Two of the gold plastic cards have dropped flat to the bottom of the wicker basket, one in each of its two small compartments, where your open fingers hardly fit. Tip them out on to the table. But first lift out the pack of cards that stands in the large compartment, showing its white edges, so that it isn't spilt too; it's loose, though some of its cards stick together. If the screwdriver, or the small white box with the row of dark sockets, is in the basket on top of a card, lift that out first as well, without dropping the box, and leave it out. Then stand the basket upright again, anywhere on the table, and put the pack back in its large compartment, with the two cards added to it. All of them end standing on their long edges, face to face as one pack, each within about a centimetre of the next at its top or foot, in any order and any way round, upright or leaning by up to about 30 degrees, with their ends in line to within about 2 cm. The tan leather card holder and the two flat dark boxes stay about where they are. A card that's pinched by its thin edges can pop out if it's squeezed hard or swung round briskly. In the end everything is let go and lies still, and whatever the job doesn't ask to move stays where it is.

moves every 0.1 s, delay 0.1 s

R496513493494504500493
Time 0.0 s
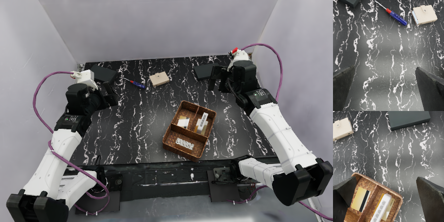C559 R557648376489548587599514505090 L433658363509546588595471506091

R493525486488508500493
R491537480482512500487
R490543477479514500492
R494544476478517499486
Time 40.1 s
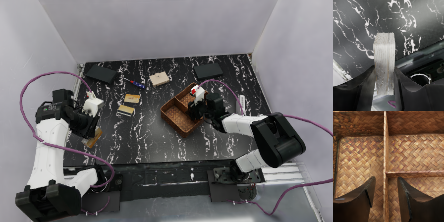C559 R527696372440548564574504567036 L419674328515594529591498458025

R503518493495500494500
R504518493495500495500
R504515493495500496500
R504492494496500497500
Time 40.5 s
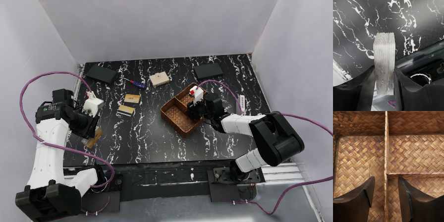C559 R527699372441550563574503568036 L419674328515594529591498458025

R503469495497500498500
R502446497
R498426504
R510445513
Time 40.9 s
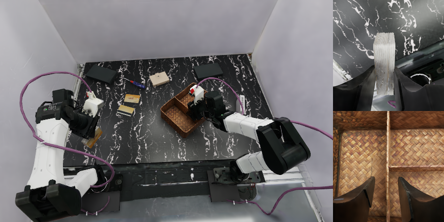C559 R527688371441552562574502568036 L419674328515594529591498458025

R524476518
R531502518494500498500
R534508521494500499500
R528499524498497501500
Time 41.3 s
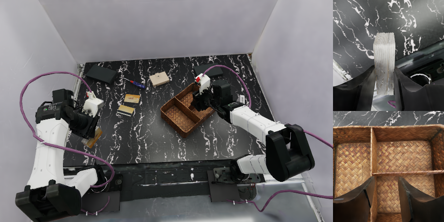C559 R536685377446556563577502564036 L419674328515594529591498458025

R522490526502496503500
R525488529503496503500
R523489528503495503500
R522489527503495503500
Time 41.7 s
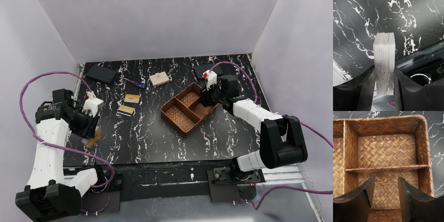C559 R545686385446556563577503564036 L419674328515594529591498458025

R514489519502495503500
R510489515502495503500
R508488513502495503500
R510489514502496503500
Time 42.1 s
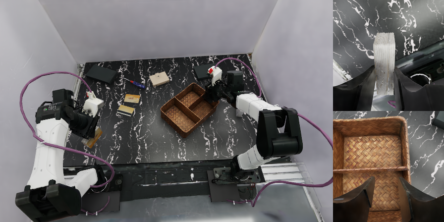C559 R549686390444556562575503566036 L419674328515594529591498458025

R512490514502497503500
R509490512502498503500
R506490510502497503500
R506489510502498503500
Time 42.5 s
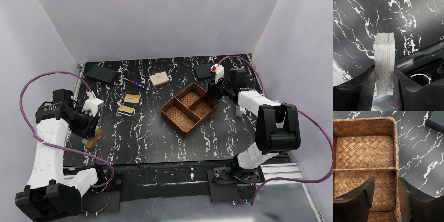C559 R553687393444556562575503566036 L419674328515594529591498458025

R506488510502498503500
R507488510501498503500
R505489508501498503500
R503489506501498503500
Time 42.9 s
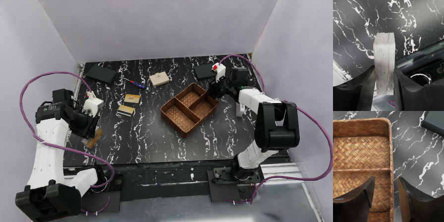C559 R555686395444555562575502566036 L419674328515594529591498458025

R501490504501498503500
R501490503501498503500
R501489504501498504500
R501489504502498504500
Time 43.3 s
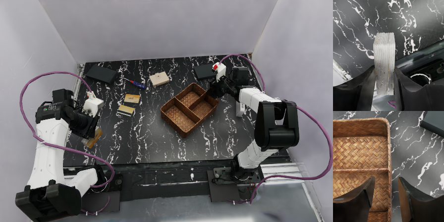C559 R555686395444555561575503566036 L419674328515594529591498458025

R501490504502499503500
R499494501
R498497500
R498497501
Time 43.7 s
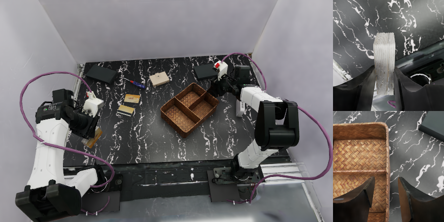C559 R555684396442553561574504567036 L419674328515594529591498458025

R499498501
R500498501
hold
hold
